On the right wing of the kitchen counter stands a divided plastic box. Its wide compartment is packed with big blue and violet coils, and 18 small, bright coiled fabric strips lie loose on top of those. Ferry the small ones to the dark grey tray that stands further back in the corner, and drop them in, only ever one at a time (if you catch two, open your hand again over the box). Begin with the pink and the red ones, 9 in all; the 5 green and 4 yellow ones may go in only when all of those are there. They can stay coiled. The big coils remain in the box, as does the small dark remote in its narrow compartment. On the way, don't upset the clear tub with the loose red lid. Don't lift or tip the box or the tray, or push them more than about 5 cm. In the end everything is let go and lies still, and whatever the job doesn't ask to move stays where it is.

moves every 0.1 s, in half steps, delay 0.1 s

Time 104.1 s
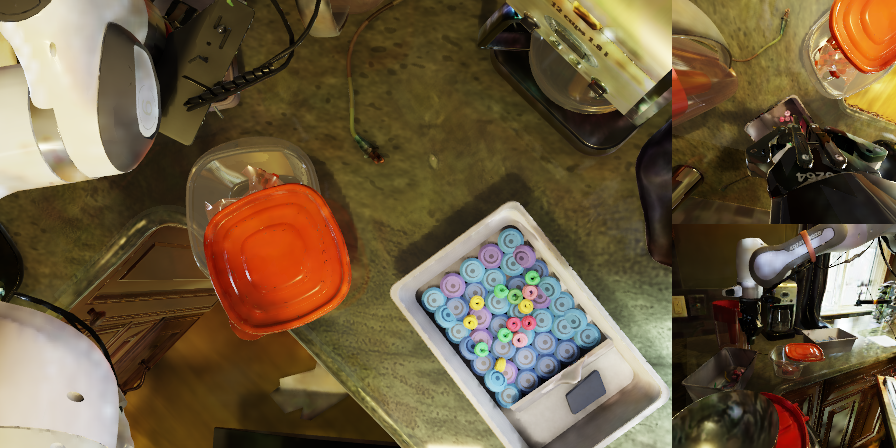C581 R422715306501600502455502411013e436620188

R432542573
R437558570
R445568563
R463556548
R476556535
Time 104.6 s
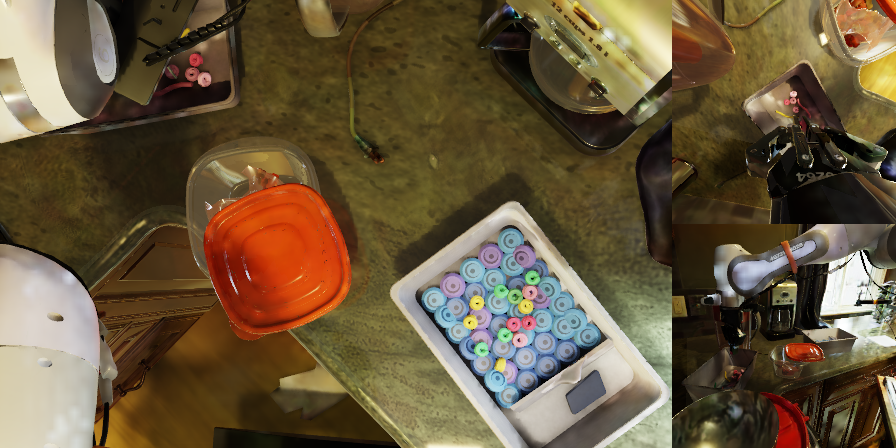C581 R410722316501600502455502411013e432629199

R487552525
R492550520
R491546518
R491542518
R490538520
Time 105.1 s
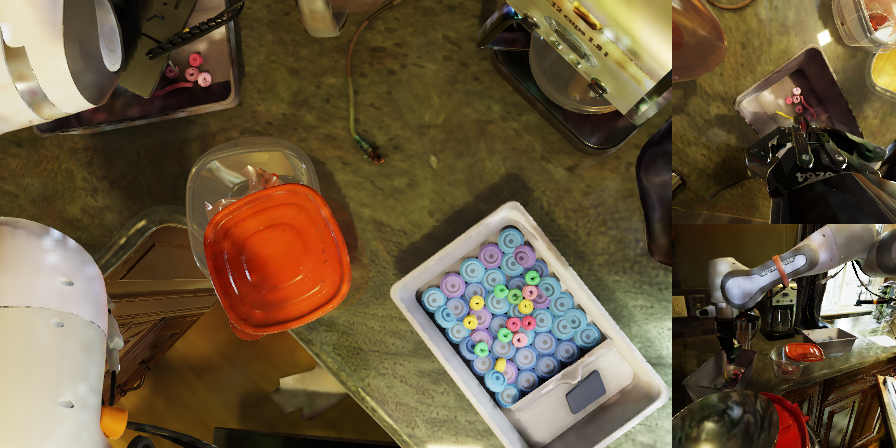C581 R408730318501600499455500411013e431635203

R490534520
R490530520
R492528520501500504523
R492528520501500504523
R494528519503500503523
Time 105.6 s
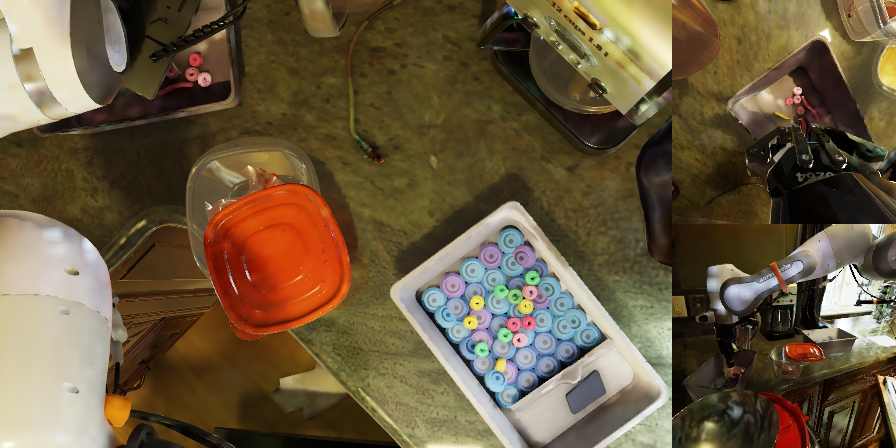C581 R407735319501600499455500411017e430637205

R494524519503500503514
R493518517501500504505
R494514515
R494512515
R494512515
